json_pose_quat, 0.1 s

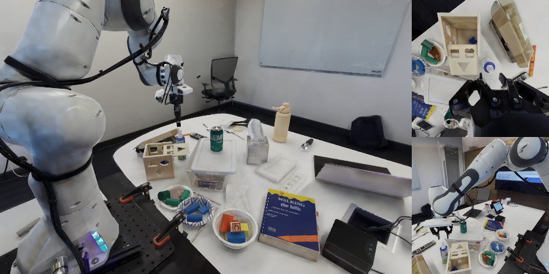R 569 362 233, -1 1 -100, 58 81 0, 52. Camera -20 -459 646, 62 64 -45, 71 -70 -2
{"arm": {"position": [0.569, 0.362, 0.233], "rotation": [0.008, -0.307, -0.952, -0.003], "gripper": 0.052}}

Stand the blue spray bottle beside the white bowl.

{"arm": {"position": [0.581, 0.363, 0.229], "rotation": [0.003, -0.309, -0.951, -0.001]}}
